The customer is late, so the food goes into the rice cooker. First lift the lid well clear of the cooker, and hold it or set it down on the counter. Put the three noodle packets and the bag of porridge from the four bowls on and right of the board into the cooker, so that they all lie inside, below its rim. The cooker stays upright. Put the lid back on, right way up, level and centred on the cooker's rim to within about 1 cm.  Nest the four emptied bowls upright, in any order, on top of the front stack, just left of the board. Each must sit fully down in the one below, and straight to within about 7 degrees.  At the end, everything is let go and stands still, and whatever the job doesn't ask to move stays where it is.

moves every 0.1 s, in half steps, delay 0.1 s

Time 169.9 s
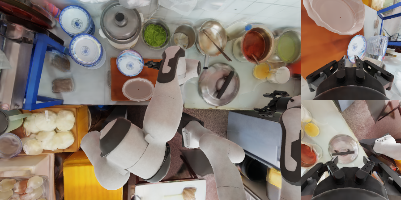C600 R677658230500600499441499419085e614586129 L529714285436576514426434515030e507592206

L505512498
hold
L502496501
L500492500
L498494499
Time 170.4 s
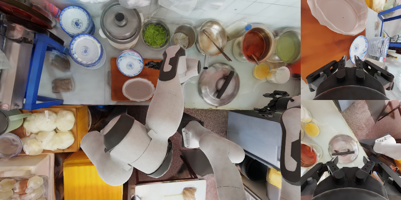C600 R677658230500600499441499419085e614586129 L530716285435575512426434514030e509594207

L497496497
L497496497
L498496495
L498496495
L498496495
L497496497
L497496497
L497498497
L497498497
L497500497
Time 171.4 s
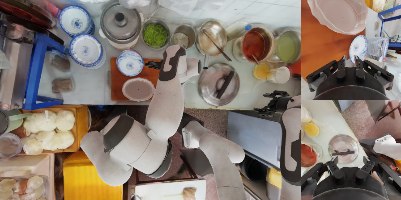C600 R677658230500600499441499419085e614586129 L530716285435575512426434514030e508594207

hold
hold
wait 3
L492512504
L485522506
L474538508
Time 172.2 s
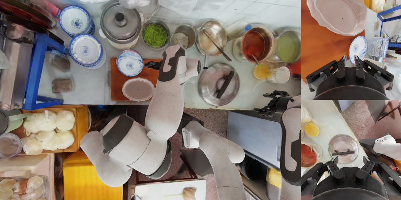C600 R677658230500600499441499419085e614586129 L529716285435575511426434515030e508593207

L468552512
L469552517
L472550520
L479542523506504502500
L486534523506504500500
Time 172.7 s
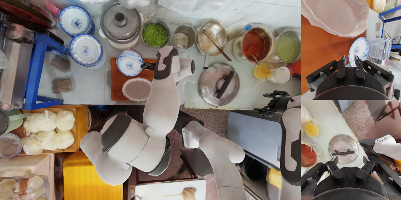C600 R677658230500600499441499419085e614586129 L523722284435576509426435515030e507594208

L491528520506504500500
L493524521506502500500
L495520520506502500500
L497520520506502500500
L499518521506502500500
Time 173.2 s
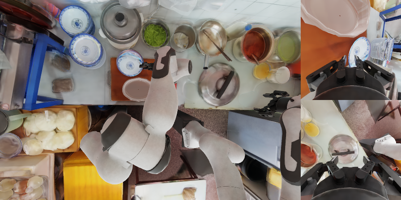C600 R677658230500600499441499419085e614586129 L522724284436576509426435516030e507594209

L499518521506502502500
L500518519506502502470
L500518519506502502470
L500516517506502500473
L502510513506500502482
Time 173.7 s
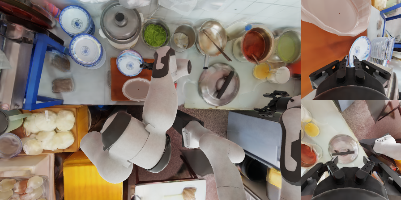C600 R677658230500600499441499419085e614586129 L521725286436576511426435516010e508595210

L503504510504500501490
L504500506
L505500504
L505500504
L504500501
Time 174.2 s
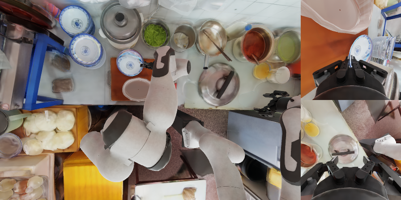C600 R677658230500600499441499419085e614586129 L522726287435575512426434515005e508596210

hold
hold
hold
L499482497
L494466498
L484428490
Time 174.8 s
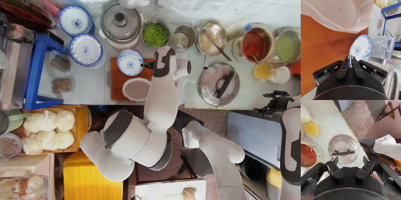C600 R677658230500600499441499419085e614586129 L522726287435575513426434515005e508595209

L473390480
L455354465
L456370462
L442362446
L427358447
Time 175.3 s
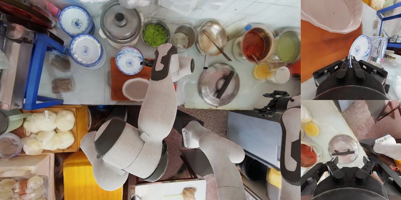C600 R677658230500600499441499419085e614586129 L520710287436575514426434512005e502589204

L411350450496502501496
L425380459
L421392471
L419404478495504502496
L407420487493504502496
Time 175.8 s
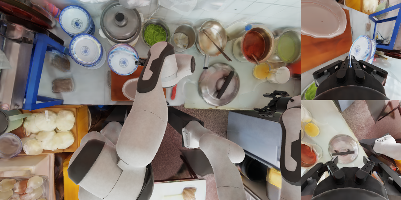C600 R677658230500600499441499419085e614586129 L510692285436576514425435512005e490581194

L398430494493504502496
L392446501495502502496
L389458502495502502496
L392474505496504501496
L396486506496504499496
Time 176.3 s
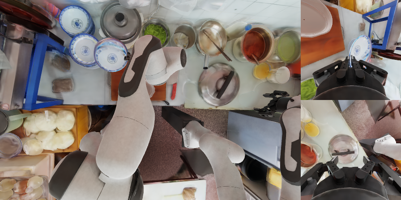C600 R677658230500600499441499419085e614586129 L493684290434574512427433512005e483579191

L399494510497506497496
L401496512497506497496
L402496513497506497496
L407496512497506497496
L431494504497506497496
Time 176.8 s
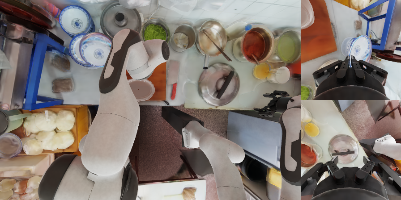C600 R677658230500600499441499419085e614586129 L476686295434574512427433512005e480579191

L440494502497506497496
L447494501497506497496
L451494502496506499496
L455494501496506499496
L460496501496506499496
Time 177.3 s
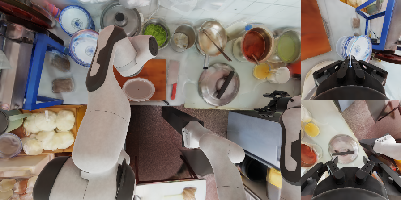C600 R677658230500600499441499419085e614586129 L467686298435575512426434512005e478579192

L465498498498506499496
L467498497
L470498496
L472498496
L471498498
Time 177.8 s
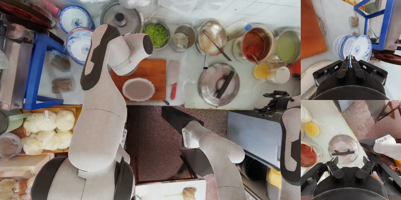C600 R677658230500600499441499419085e614586129 L463687300434574512427433512005e477579192

L471496498
L476496496
L483494494
L487494494
L490494492
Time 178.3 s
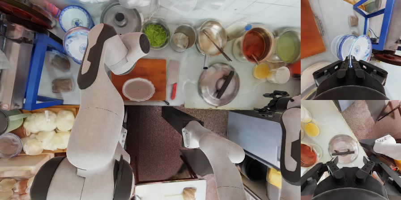C600 R677658230500600499441499419085e614586129 L461687300434575512427433512005e477579193

L490494492
L490492492
L490492492
L494494492
L499494491
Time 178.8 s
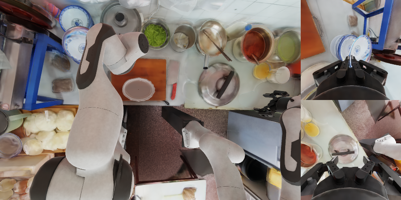C600 R677658230500600499441499419085e614586129 L459687301434575512427433514005e477579193

L503494491
L505494493
L504496495
hold
hold
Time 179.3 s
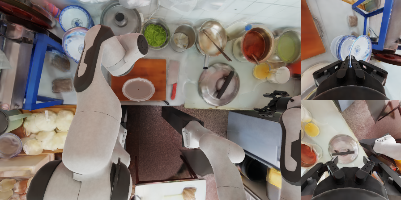C600 R677658230500600499441499419085e614586129 L460686299435575513426434515005e476578191

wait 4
L497514503
L496528505
L494548506
L492566510
L494564511
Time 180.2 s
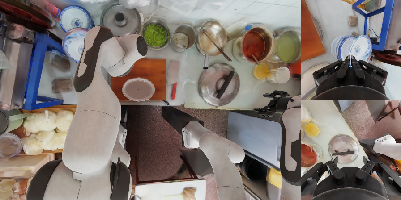C600 R677658230500600499441499419085e614586129 L459690299436575513426434516005e476579192

L496558511
L498544512
L498532512
L499524510
L499520510
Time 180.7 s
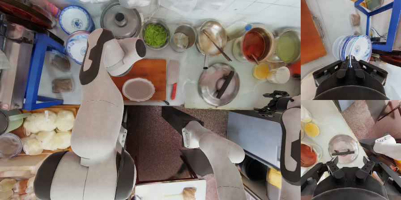C600 R677658230500600499441499419085e614586129 L459697299435575512427434517005e479580197

L497514509
L497512509
L494508511503496499514
L492504512503496499513
L492504510503496499512
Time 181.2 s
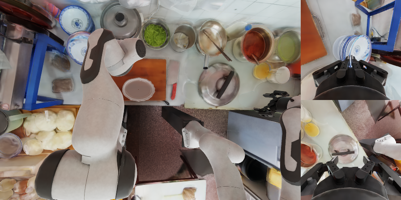C600 R677658230500600499441499419085e614586129 L458698299435575512427434517014e479580197

L494504511
L506492508
L517478506
L538452500
L556430492
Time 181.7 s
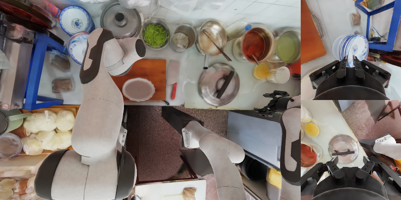C600 R677658230500600499441499419085e614586129 L459696300436575514426434516018e478580195

L568402475500494500540
L574384462498494499540
L568392456497496497540
L557408456495496496540
L536446464495496496540
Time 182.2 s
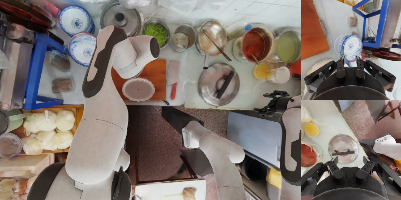C600 R677658230500600499441499419085e614586129 L471676297434574516427433514045e475577187

L522480474493496495540
L513502481492496497532
L510514482491494497524
L510516484492494497516
L510516484492494497507
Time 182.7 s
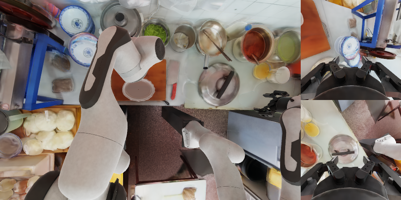C600 R677658230500600499441499419085e614586129 L472672295435574516427433514085e473576183

L510512491494496498500
L506510496
L502508501
L499504504
L498500506
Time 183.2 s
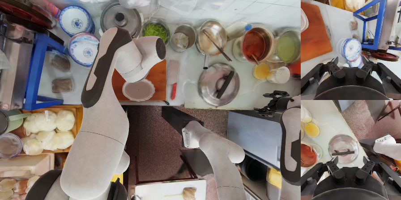C600 R677658230500600499441499419085e614586129 L473674293436575512426434515085e474577183

L500498506
L501496504
L502496505
hold
hold
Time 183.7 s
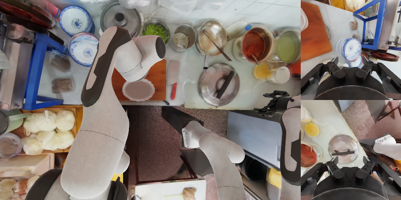C600 R677658230500600499441499419085e614586129 L473674294436575513426434514085e474577184

hold
hold
hold
hold
hold
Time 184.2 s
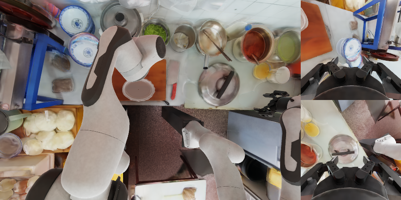C600 R677658230500600499441499419085e614586129 L473674294436575513426434514085e474577184

hold
hold
hold
hold
hold
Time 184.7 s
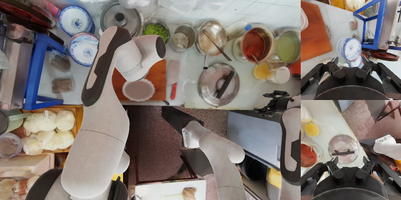C600 R677658230500600499441499419085e614586129 L473674294436575513426434514085e474577184

hold
hold
hold
hold
hold
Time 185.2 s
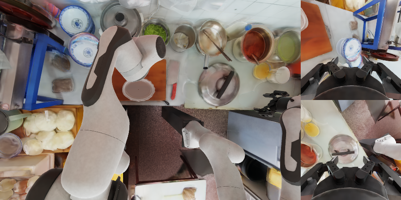C600 R677658230500600499441499419085e614586129 L473674294435575513426434514085e474577184

done
